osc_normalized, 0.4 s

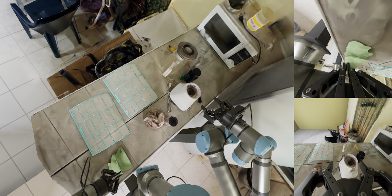R 261 -224 315, 80 -17 -58, -13 -99 11, 88. L 217 343 82, -22 -77 -60, 97 -12 -21, 9. Camera 437 327 1018, 4 -37 -93, -57 -77 28

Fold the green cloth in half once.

[0.000, 0.000, 0.000, 0.000, 0.000, 0.000, -1.00, 0.003, 0.053, -0.073, -0.245, 0.019, 0.002, 0.90]
